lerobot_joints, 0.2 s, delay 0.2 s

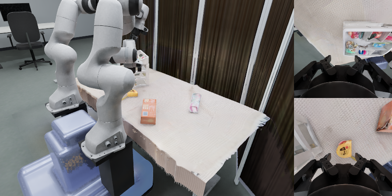R joints 26 18 14 -136 -9 153 44, 382 80 68, 0 0 -100, -66 -75 0, 85. L joints 5 25 -3 -86 11 90 -21, 584 327 276, -36 16 -92, -40 -92 0, 85. Camera -357 -892 650, 59 64 -49, 73 -68 0
{"right_j1.pos": 25.5, "right_j2.pos": 17.7, "right_j3.pos": 14.1, "right_j4.pos": -136.3, "right_j5.pos": -9.3, "right_j6.pos": 153.2, "right_j7.pos": 44.1, "right_grip.pos": 100, "left_j1.pos": 5.4, "left_j2.pos": 24.6, "left_j3.pos": -3.0, "left_j4.pos": -86.5, "left_j5.pos": 11.3, "left_j6.pos": 90.0, "left_j7.pos": -20.8, "left_grip.pos": 100}

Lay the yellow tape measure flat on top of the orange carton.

{"right_j1.pos": 26.2, "right_j2.pos": 22.8, "right_j3.pos": 12.7, "right_j4.pos": -136.1, "right_j5.pos": -12.7, "right_j6.pos": 157.6, "right_j7.pos": 43.1, "right_grip.pos": 100, "left_j1.pos": 5.4, "left_j2.pos": 24.6, "left_j3.pos": -3.0, "left_j4.pos": -86.5, "left_j5.pos": 11.3, "left_j6.pos": 90.0, "left_j7.pos": -20.8, "left_grip.pos": 100}
